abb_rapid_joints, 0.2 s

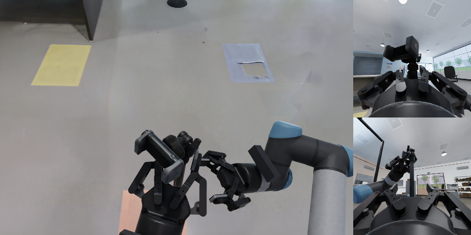R joints -197 -75 64 52 -47 -211, 369 -49 699, -33 81 49, 93 38 1, 85. L joints -272 -104 89 -233 -32 66, 338 13 846, 84 -23 49, -25 -97 -2, 44. Camera 86 28 1242, 64 -1 -76, 4 -100 4
T_ROB_R: MoveAbsJ [-196.5,-74.6,64.1,52.1,-47.3,-211.3], vmax, fine, tool0;
T_ROB_R: g_MoveTo 85.0;
T_ROB_L: MoveAbsJ [-271.8,-104.4,89.2,-232.8,-32.4,65.8], vmax, fine, tool0;
T_ROB_L: g_MoveTo 43.8;

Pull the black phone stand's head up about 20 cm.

T_ROB_L: MoveAbsJ [-271.8,-104.1,88.6,-232.7,-32.4,65.9], vmax, fine, tool0;
T_ROB_L: g_MoveTo 3.4;
